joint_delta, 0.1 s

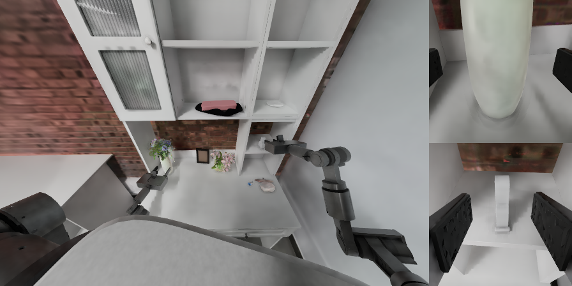R joints 148 -81 -109 -89 25 75 6, 713 -172 368, 85 32 -42, 35 -94 0, 47. L joints -71 -90 84 -100 47 0 -49, 547 539 102, 99 9 -14, 10 -100 0, 94. Torso joints 273. Base. Head 14 37. Camera 54 14 803, 77 20 -60, 25 -97 0

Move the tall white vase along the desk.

R500500500500500500500499 L486501500515499501500500 B500500500 E499500
